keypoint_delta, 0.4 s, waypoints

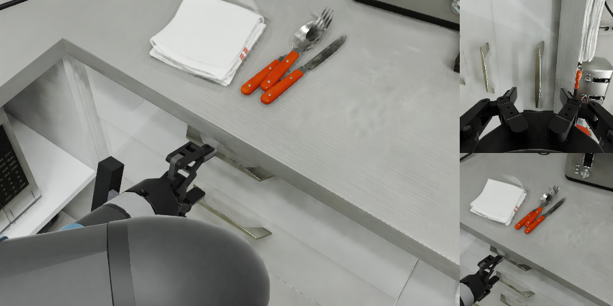R -42 802 555, 54 40 74, 24 -92 33, 75. Camera 750, 0 80 59, 100 0 0

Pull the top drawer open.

R507551520528406539493484490
